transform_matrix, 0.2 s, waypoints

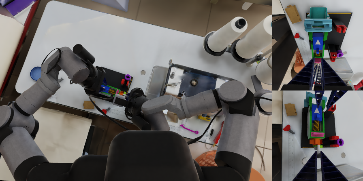R 312 40 109, 39 44 -81, 91 -30 28, 11. L 346 137 149, -7 -23 -97, 95 -32 1, 19. Camera 145 -1 1159, 18 0 -98, 0 -100 0
right matrix: 0.119 0.913 0.390 0.312 0.846 -0.299 0.442 0.040 0.520 0.277 -0.808 0.109; gripper: 0.011
left matrix: 0.311 0.948 -0.068 0.346 0.920 -0.318 -0.230 0.137 -0.239 0.009 -0.971 0.149; gripper: 0.019

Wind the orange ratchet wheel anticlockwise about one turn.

right matrix: 0.117 0.918 0.379 0.305 0.849 -0.290 0.441 0.042 0.515 0.270 -0.814 0.106; gripper: 0.000
left matrix: 0.310 0.948 -0.069 0.346 0.920 -0.317 -0.230 0.137 -0.240 0.008 -0.971 0.149; gripper: 0.020
